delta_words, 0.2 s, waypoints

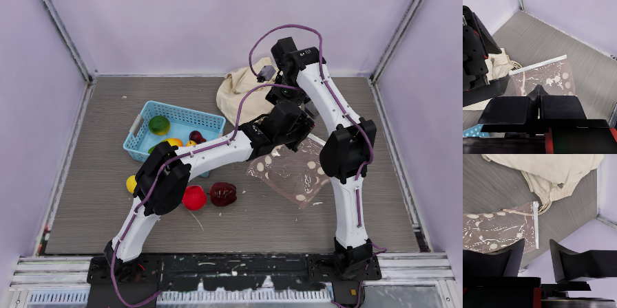R 208 773 641, 7 94 32, 58 -30 75, 59. L 218 779 535, 72 47 51, 57 1 -82, 0. Camera 943, 0 86 52, 100 0 0

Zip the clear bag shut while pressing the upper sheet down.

R down 4 away 1 tipaway 0 open 1 L left 2 down 10 tipnear 1 ccw 1 tipleft 1
